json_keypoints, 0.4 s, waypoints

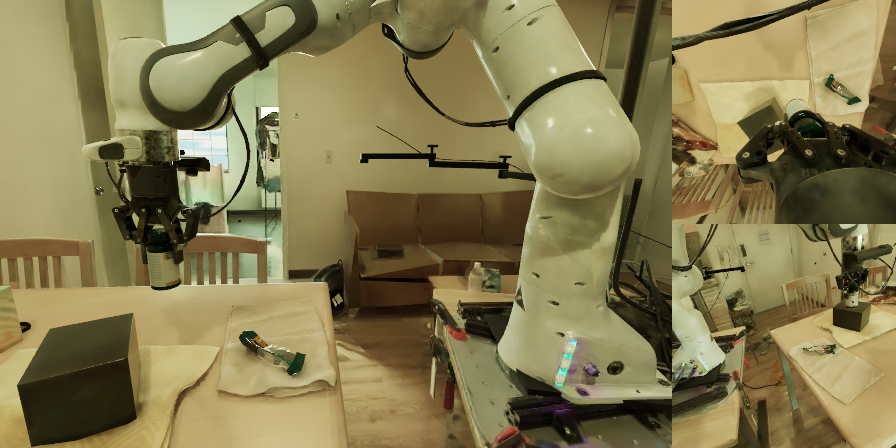R 659 23 228, 2 -2 -100, -99 -16 -1, 50. Camera 270 507 415, 15 -96 -22, -99 -16 1
{"arm": {"points": [657.5, 25.3, 348.0, 694.0, 28.5, 228.5, 624.7, 17.1, 227.7]}}

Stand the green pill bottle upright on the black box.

{"arm": {"points": [721.4, 121.7, 323.4, 736.5, 123.5, 203.3, 706.2, 118.7, 203.4]}}
